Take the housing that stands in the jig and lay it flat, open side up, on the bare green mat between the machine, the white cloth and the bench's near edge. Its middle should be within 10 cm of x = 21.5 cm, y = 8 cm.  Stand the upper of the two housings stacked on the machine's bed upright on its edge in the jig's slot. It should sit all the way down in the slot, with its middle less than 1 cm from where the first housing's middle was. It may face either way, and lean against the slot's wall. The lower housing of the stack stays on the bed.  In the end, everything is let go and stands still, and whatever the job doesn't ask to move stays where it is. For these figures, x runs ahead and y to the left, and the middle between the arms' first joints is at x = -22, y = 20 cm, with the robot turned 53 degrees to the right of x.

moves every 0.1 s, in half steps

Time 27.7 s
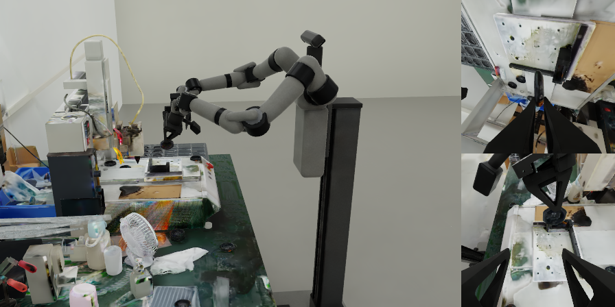C520 R444652735508557418400503493071e528607799 L435658709461590519510525404011e521615644

R497490508 L458500461454500497490
R497492506 L465512468462500498490
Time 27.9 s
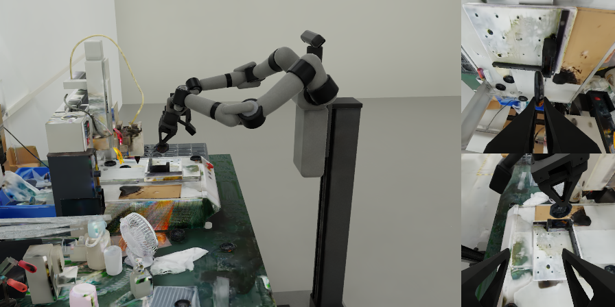C520 R445652736507557418400503493071e528606799 L431659705462592506511511401011e518611649

R498492504 L474520479472502499490
R498492504 L487532489486502499490
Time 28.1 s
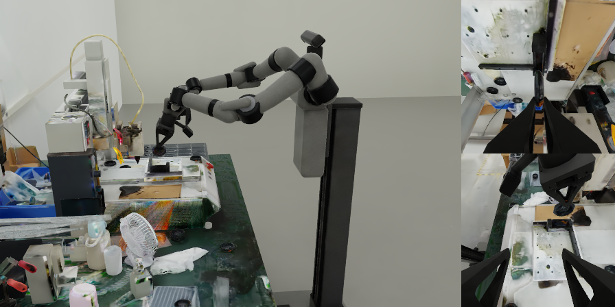C520 R444652736507557418400503493071e528606799 L428661702462593498511502401011e516609653

R498492504 L494532495
R498494504 L498524502
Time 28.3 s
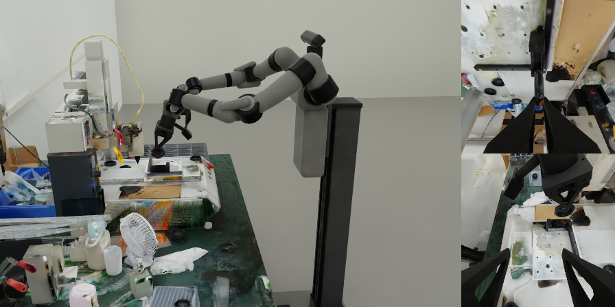C520 R444651736507557418400502493071e528606799 L428662702462592497510501401011e516609654

R498496502 L502524500
L502514500
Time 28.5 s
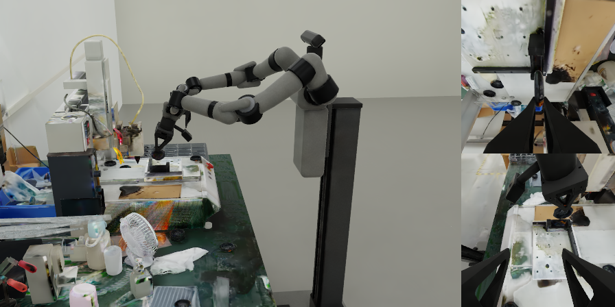C520 R444651736507557418400502493071e528606799 L428665702462592497510501401011e516610655

L502508500
L500504500
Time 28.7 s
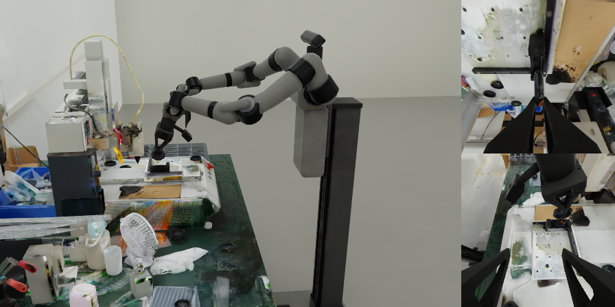C520 R444651736507557418400502493071e528606799 L428665702462592498510501401011e516610655

L500504500e500492502
L500504500
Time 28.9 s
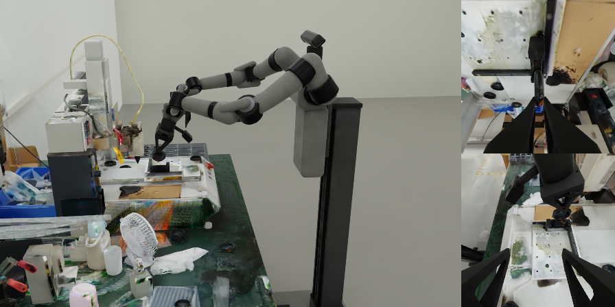C520 R444651736507557418400502493071e528606799 L428666702463593498510501400011e516610655

hold
L498494500
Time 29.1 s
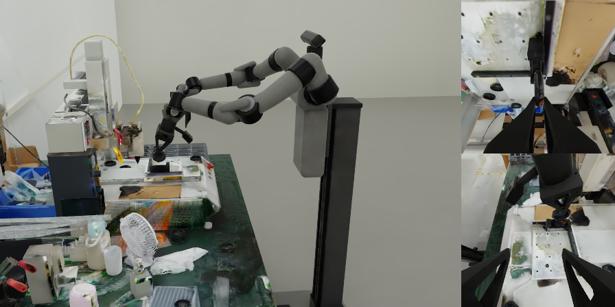C520 R444651736507557418400502493071e528606799 L428666702463593497509501400011e516609655

hold
hold
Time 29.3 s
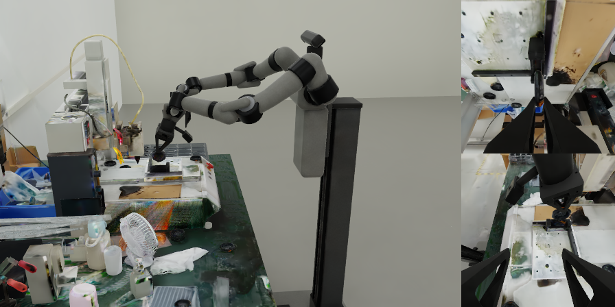C520 R444651736507557418400502493071e528606799 L428666702463593497510501400011e516609655

hold
hold
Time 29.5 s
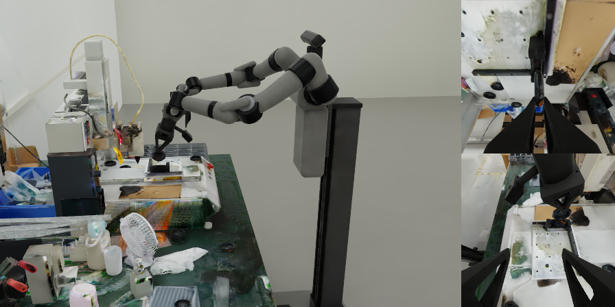C520 R444651736507557418400502493071e528606799 L428666702463593497510501400011e516609655

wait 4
L500514502
L498528502
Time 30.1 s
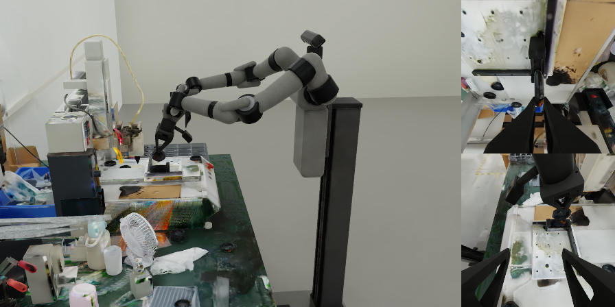C520 R444651736507557418400502493071e528606799 L428666702462593497510501400011e516609655

L498530500
L502526502
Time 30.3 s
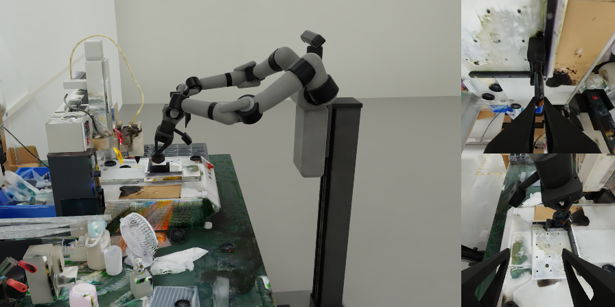C520 R444651736507557418400502493071e528606799 L428669702462593497510501400011e516610656

L502516502
L502510500
